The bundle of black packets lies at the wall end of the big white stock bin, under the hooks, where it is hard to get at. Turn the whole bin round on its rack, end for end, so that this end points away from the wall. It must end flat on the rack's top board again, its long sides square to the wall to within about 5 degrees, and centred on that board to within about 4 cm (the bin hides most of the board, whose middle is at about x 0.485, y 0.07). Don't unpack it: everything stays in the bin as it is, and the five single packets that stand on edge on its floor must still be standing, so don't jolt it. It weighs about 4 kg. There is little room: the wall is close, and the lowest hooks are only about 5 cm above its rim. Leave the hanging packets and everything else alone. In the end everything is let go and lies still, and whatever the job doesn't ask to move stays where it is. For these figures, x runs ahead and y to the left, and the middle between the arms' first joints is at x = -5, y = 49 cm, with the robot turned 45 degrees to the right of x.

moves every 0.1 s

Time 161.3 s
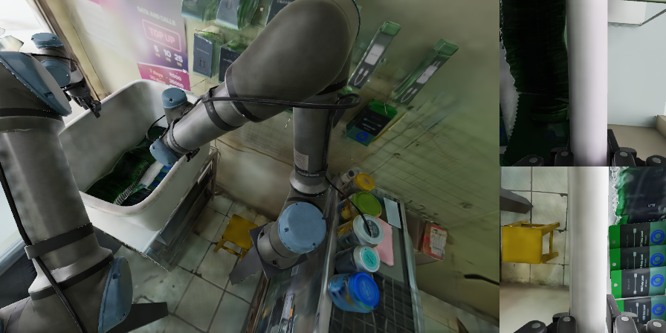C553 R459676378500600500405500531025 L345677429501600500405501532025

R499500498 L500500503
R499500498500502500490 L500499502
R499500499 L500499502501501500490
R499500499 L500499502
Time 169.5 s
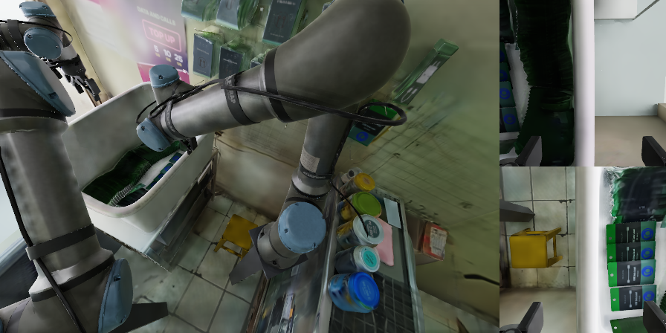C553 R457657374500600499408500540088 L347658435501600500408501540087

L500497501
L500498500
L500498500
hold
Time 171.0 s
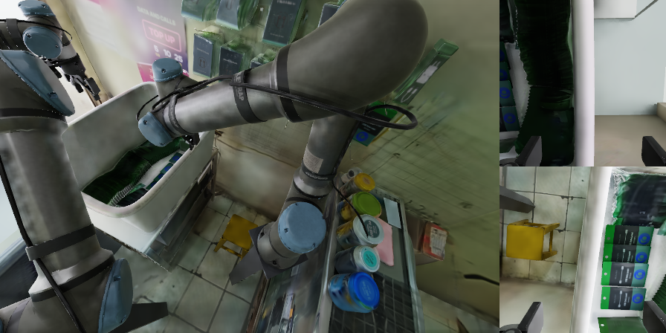C553 R458653376499600500403499526088 L347657435501600500408501540087

R505489505501488501500
R506487505501487501500
R506486506502485501500
R509487505501484500500
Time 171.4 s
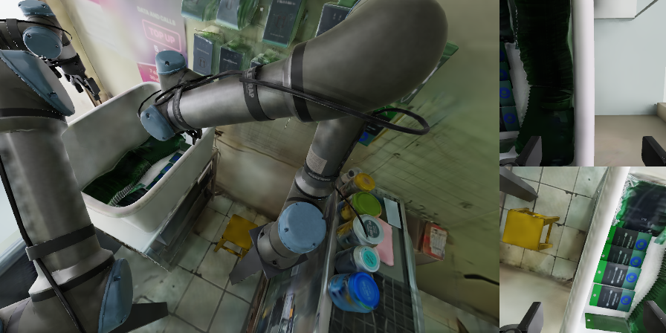C553 R460648378497600501400497508088 L347657435501600500408501540087

R508485506502483501500
R509484506502482501500
R508482506502481501500
R511483507502480500500
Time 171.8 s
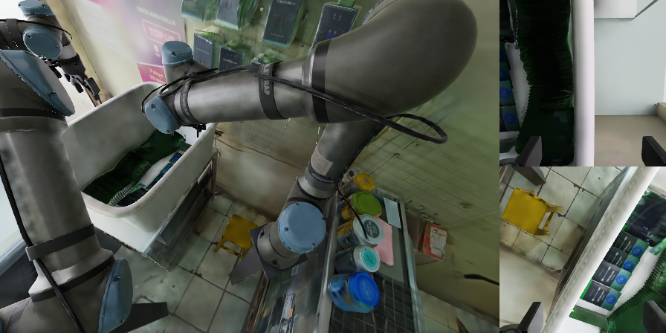C553 R463641380495600503401496485088 L347657435501600500408501540087

R511482507502480500500
R511480507503479500500
R511479507503478500500
R512478507503477500500
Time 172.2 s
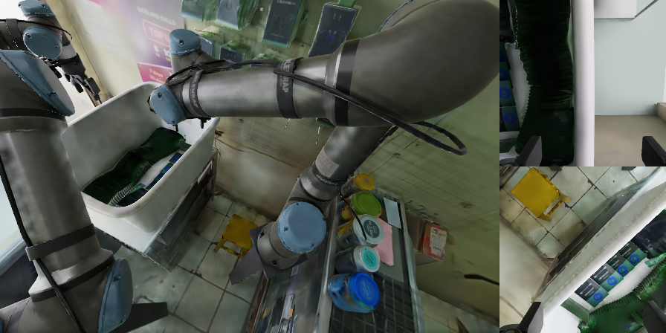C553 R467634383494600505409497458088 L347657435501600500408501540087

R513478508503477500500
R513477507504476500500
R514477507504475500500
R515477507505475499500
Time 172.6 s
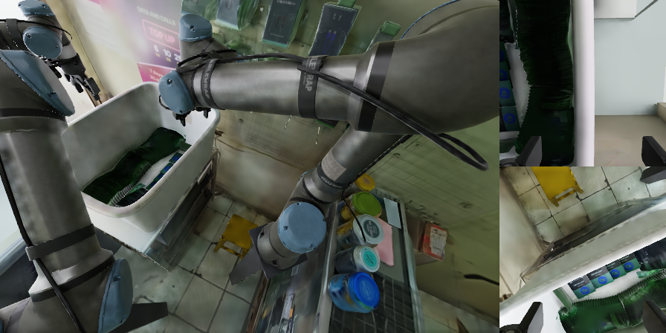C553 R472626385492599507426499432088 L347657435501600500408501540087

R516477507505475499500
R516476506505475499500
R517476506505474499500
R517476505505474498500
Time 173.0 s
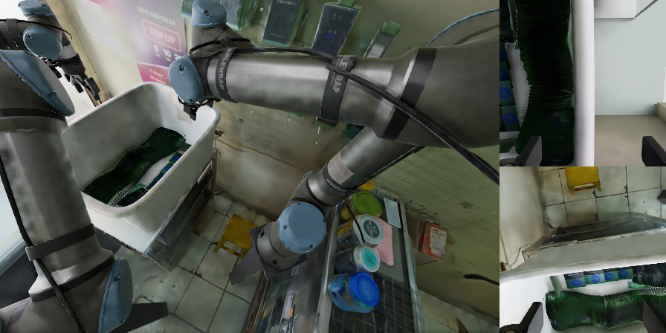C553 R478617388491599511452505412088 L347657435501600500408501540087

R518476505506473498500
R518476504506473498500
R519477504506473498500
R519478503506474497500
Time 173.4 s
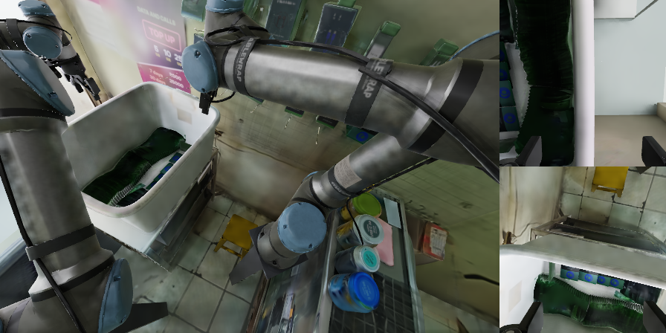C553 R485608389489598515485513402088 L347657435501600500408501540087

R520477503507474497500
R520476503507473496500
R521477503507473496500
R520478502507474496500
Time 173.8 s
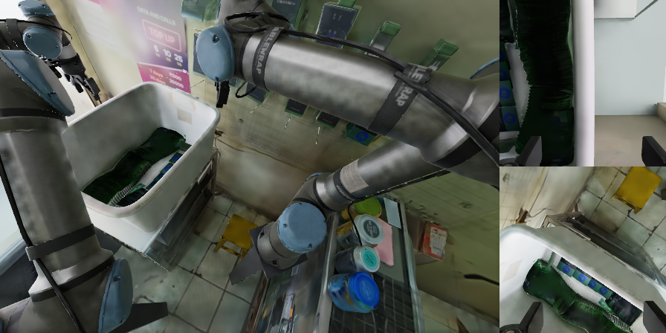C553 R492599390488597519519522404088 L347657435501600500408501540087

R521478501508474496500
R521478500508474495500
R521479500508474495500
R521480499507475495500
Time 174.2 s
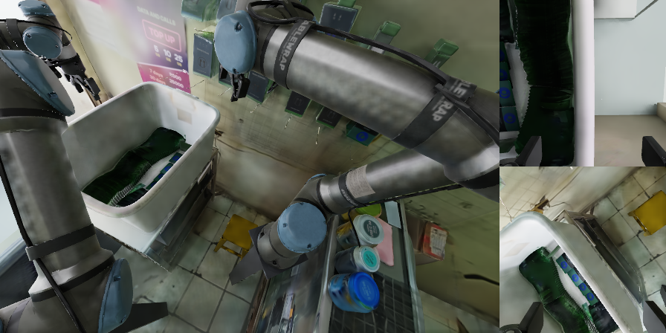C553 R500591390486596525551528419088 L347657435501600500408501540087

R521480499507475495500
R520480498507476494500
R519481498508476494500
R520481497508477494500
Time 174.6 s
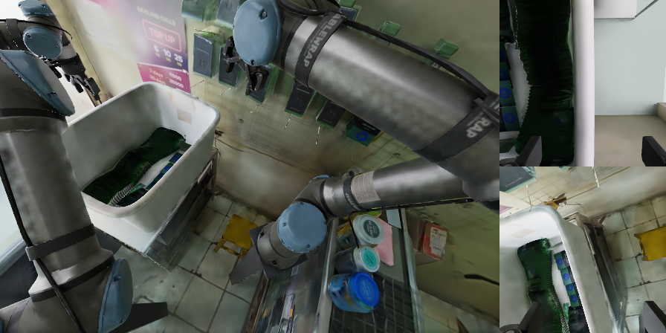C553 R507584389484594529575531441088 L347657435501600500408501540087

R520482497508477494500
R520484496507478494500
R519484496507479494500
R518484496507480493500
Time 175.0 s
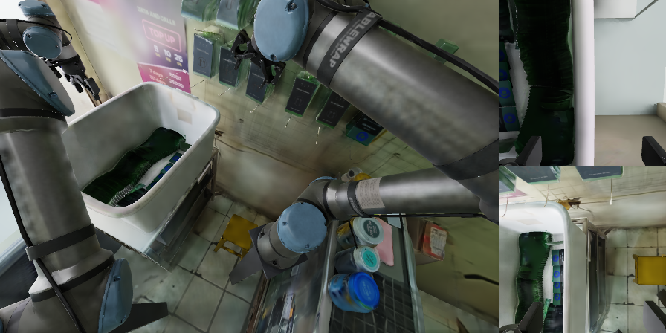C553 R514578388483593533590528467088 L347657435501600500408501540087

R517485496507480493500
R517486496507481493500
R517487495507481494500
R516487495507482494500
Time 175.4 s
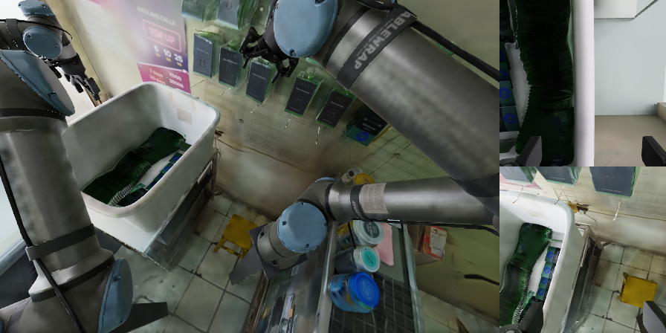C553 R520572386482591537597522493088 L347657435501600500408501540087

R515488495506483494500
R515490495505485494500
R514490495505486494500
R513491495505486495500
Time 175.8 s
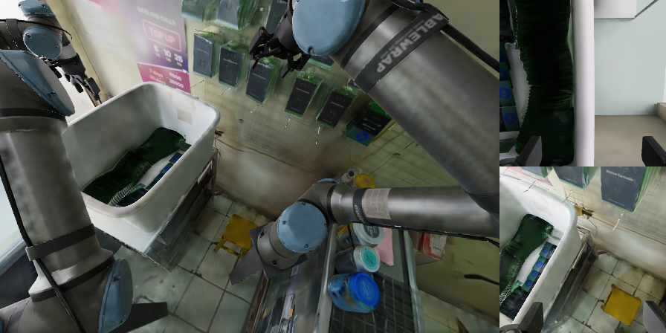C553 R526568384481590540598515514088 L347657435501600500408501540087

R511491495505487495500
R510492496505488495500
R509493496504489495500
R509494497504490496500
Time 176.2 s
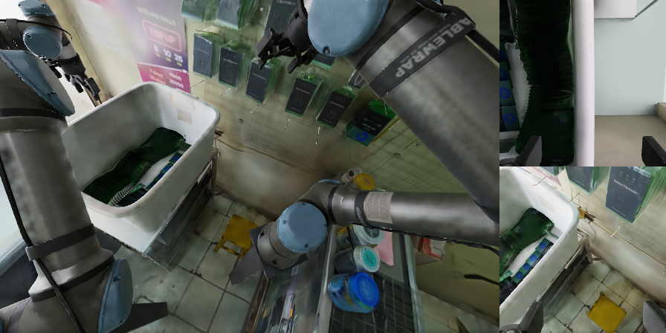C553 R529565382480589542595508529088 L347657435501600500408501540087

R508495497503492497500
R507496497503493497500
R505498497502494497500
R504499498502495498500
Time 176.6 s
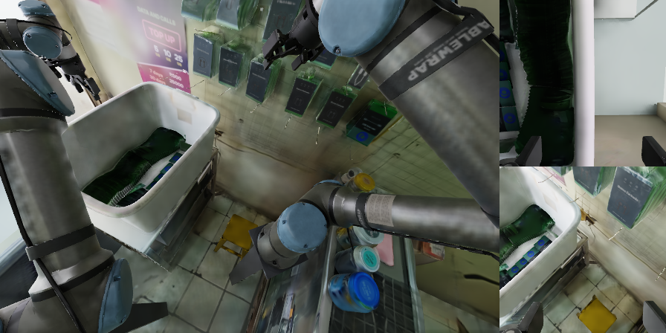C553 R532563381479588543593503538088 L347657435501600500408501540087

R503499499501497498500
hold
R501502499
hold
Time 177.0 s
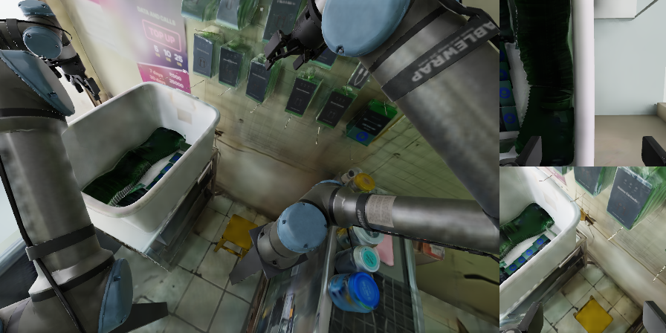C553 R533563381479588543592502540088 L347657435501600500408501540087

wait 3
L503500501500502500500
L512500501500506500500
L526499502500513501500
L542497502500520501500
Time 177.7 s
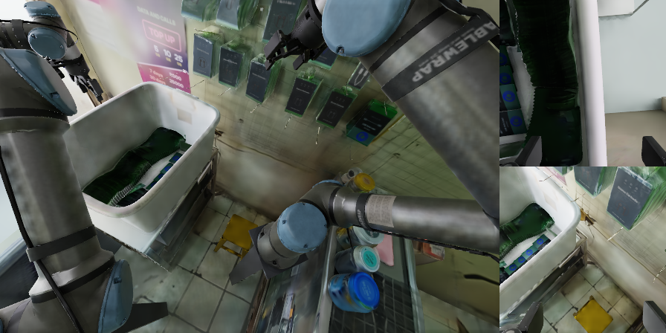C553 R533563381480588543592502540088 L353657435500600500413500549087

L553496501500526501500
L562496499500531500500
L569496497500535500500
L575496494500538500500
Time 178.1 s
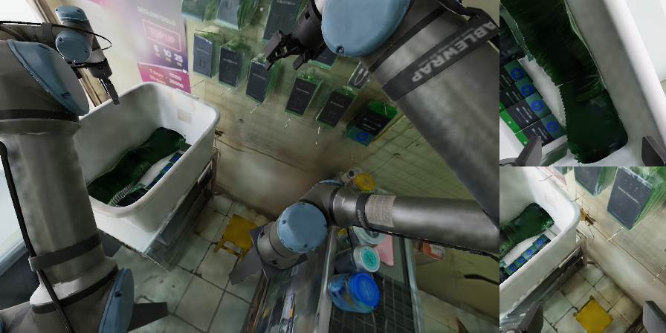C553 R532563381480588543592502540088 L375655434500600500439500579087

L578496490500539500500
L579497486500540501500
L578497482500540501500
L575497480500540500500
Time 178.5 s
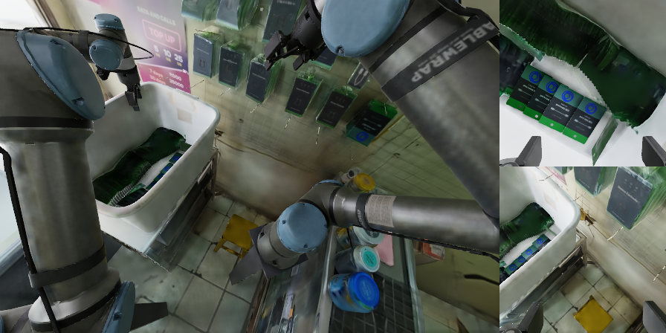C553 R532563381480588543592502540088 L404654429499600500486500599087

L570498478500538500500
L562499477500534500500
L554499478500529500500
L544499480500524500500
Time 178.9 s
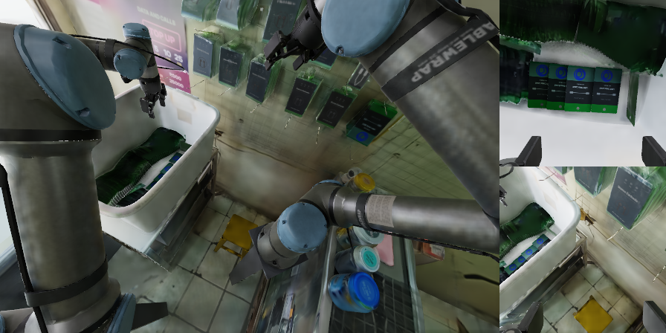C553 R532563381480588543592502540088 L425654421500600500527500596087

L533499485500519500500
L521500490500512500500
L509500496500505500500
L503500499
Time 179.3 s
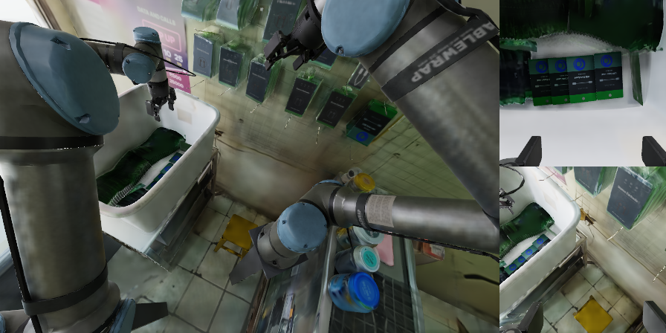C553 R532563381480588543592502540088 L432654417500600500540500592087

hold
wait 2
L500506498
L499511495
L498515493
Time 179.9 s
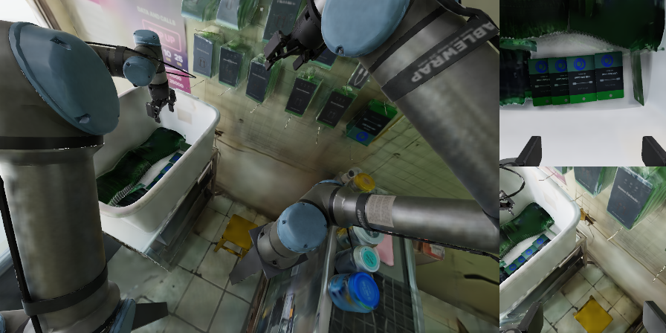C553 R532563381480588543592502540088 L432656416500600500540500592087

L497512494
L496512495
L496513495
L496515494
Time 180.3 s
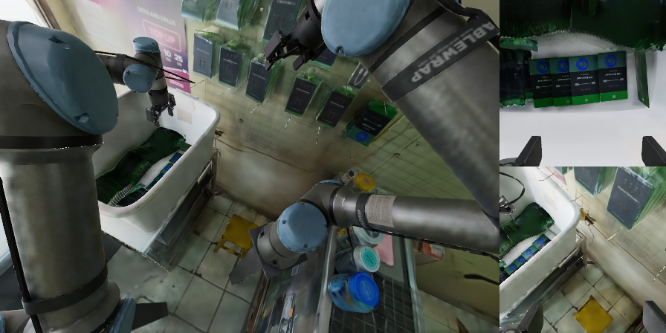C553 R532563381480588543592502540088 L431660414500600500540500592087

L496516494
L496517493
L496518493
L496518493
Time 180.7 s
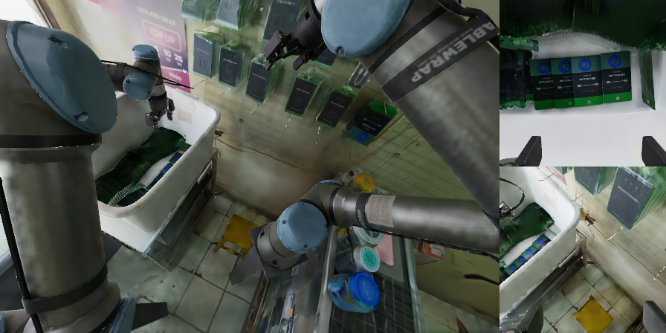C553 R532563381480588543592502540088 L430665412500600501540500592087

L497513495
L497513495
L497514494
L496518493
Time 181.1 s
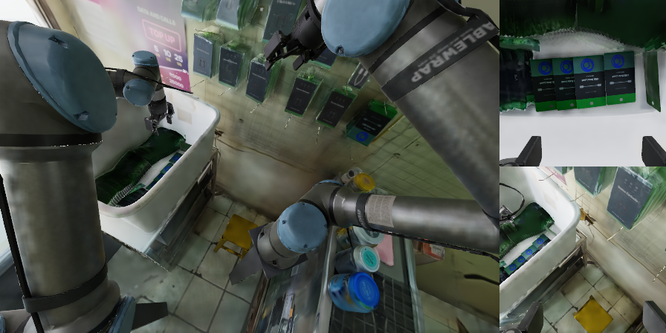C553 R532563381480588543592502540088 L429669410500600501540500592087

L496518493
L496518493
L496518493
L496518493
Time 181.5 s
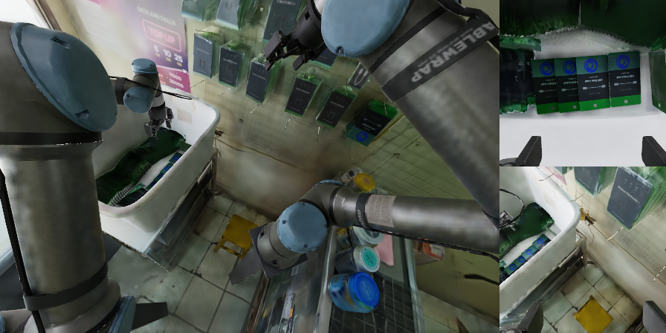C553 R532563381480588543592502540088 L428675408500600501540500592087

L497513495
L497513495
L496514494
L496518493
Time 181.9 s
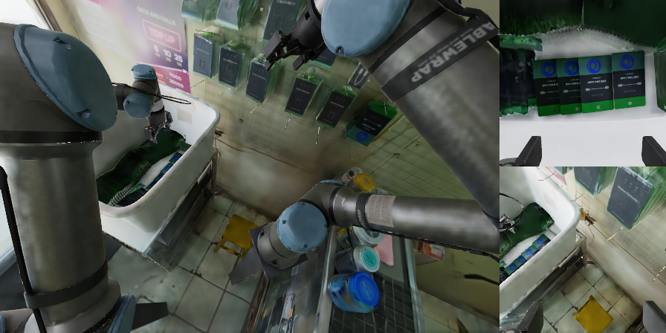C553 R532563381480588543592502540088 L427679406500600501540500592087

L496518493
L496518493
L496518492
L496518492
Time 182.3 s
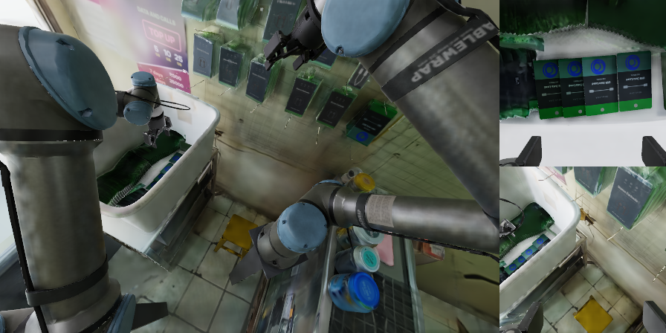C553 R532563381480588543592502540088 L426684404500600501540500592087

L497513495
L497513495
L497514495
L496517493
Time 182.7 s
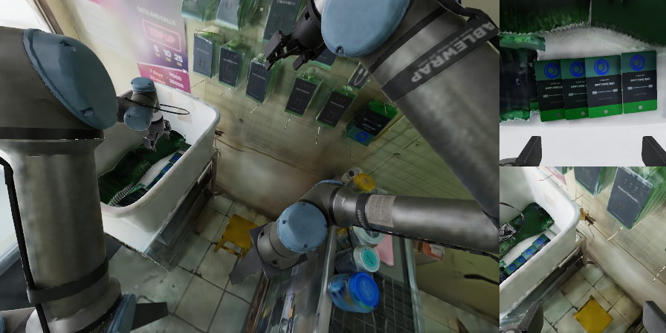C553 R533563381480588543592502540088 L425688403500600501540500592087

L496516493
L497514494
L497513495
L498512495
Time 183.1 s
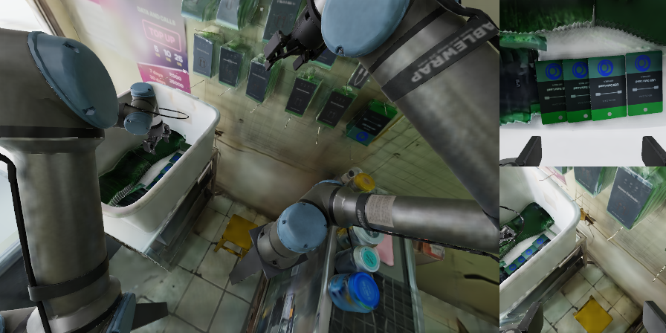C553 R533563381480588543592502540088 L424692401500600501540500592087

L498512495
L498511495
L497510496
L498508496
